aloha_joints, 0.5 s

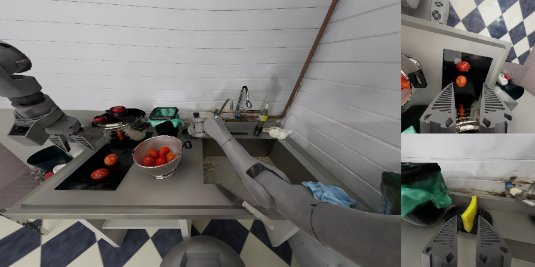R joints -9 3 -33 -83 46 -55 -44, 770 70 85, 83 16 -54, 19 -98 0, 58. L joints -138 86 175 -92 19 -78 -77, 420 537 192, 25 18 -95, -20 97 13, 84. Base. Camera 48 25 514, 84 -1 -54, 0 -100 1
[-2.401, 1.498, 3.060, -1.603, 0.331, -1.364, -1.347, 0.70, -0.165, 0.049, -0.580, -1.446, 0.806, -0.951, -0.771, 0.49, 0.000, 0.000, 0.000]

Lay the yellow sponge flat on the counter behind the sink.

[-2.401, 1.498, 3.060, -1.603, 0.331, -1.364, -1.347, 0.70, -0.126, 0.071, -0.584, -1.327, 0.744, -0.891, -0.688, 0.08, 0.000, 0.000, 0.000]
